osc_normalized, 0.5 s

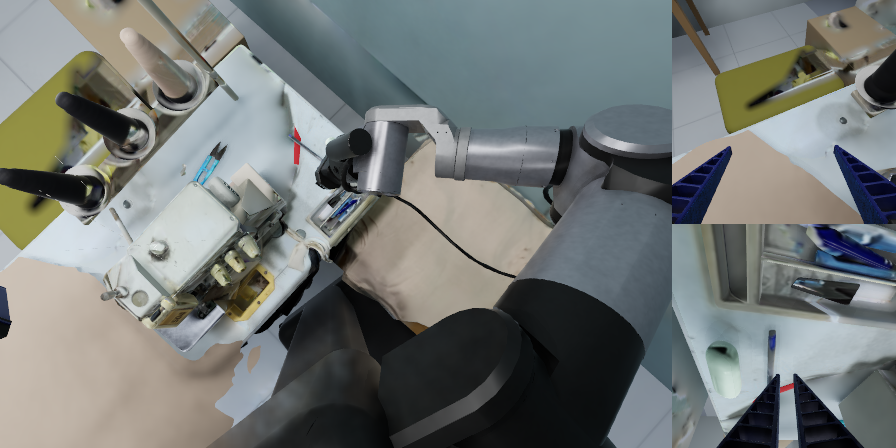R 313 -287 34, 27 15 -95, -38 92 4, 16. L 437 331 230, 78 -19 -60, -26 -97 -3, 103. Camera 169 -201 727, 2 -4 -100, -60 -80 2

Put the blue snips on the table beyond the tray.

[0.132, 0.108, 0.026, -0.001, 0.128, 0.140, 0.69, 0.000, 0.000, 0.000, 0.000, 0.000, 0.000, -1.00]
